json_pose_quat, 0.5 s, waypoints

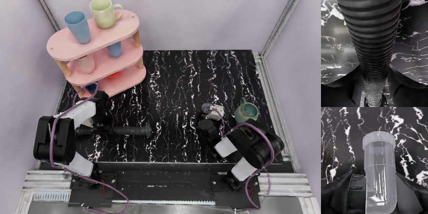R 308 -201 33, 95 -12 -30, -17 -97 -16, 64. L 237 246 18, 0 0 -100, 100 -2 0, 39. Camera -167 -16 953, 50 3 -87, 2 -100 -3
{"right": {"position": [0.308, -0.201, 0.033], "rotation": [0.013, -0.799, 0.116, -0.590], "gripper": 0.064}, "left": {"position": [0.237, 0.246, 0.018], "rotation": [0.001, -0.714, -0.701, 0.002], "gripper": 0.039}}

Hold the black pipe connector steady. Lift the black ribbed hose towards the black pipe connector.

{"right": {"position": [0.307, -0.200, 0.073], "rotation": [0.012, -0.801, 0.102, -0.590], "gripper": 0.023}, "left": {"position": [0.235, 0.241, 0.065], "rotation": [0.004, -0.738, -0.675, 0.003], "gripper": 0.000}}
